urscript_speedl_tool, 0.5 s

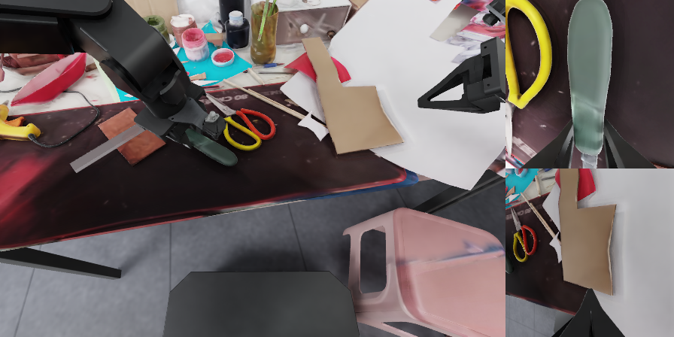R 270 245 266, -48 79 38, 88 45 17, 0. L -113 335 265, 15 99 6, -55 14 -83, 29. Base. Camera 364, 0 86 51, 100 0 0

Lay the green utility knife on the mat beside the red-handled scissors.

speedl(in_tool([0.000, 0.000, 0.000, 0.00, 0.00, 0.00]), a=5) # right
rq_move(255) # right
speedl(in_tool([-0.005, 0.000, 0.000, -0.01, 0.00, 0.00]), a=5) # left
rq_move(149) # left
set_base([0.000, 0.000, 0.000])
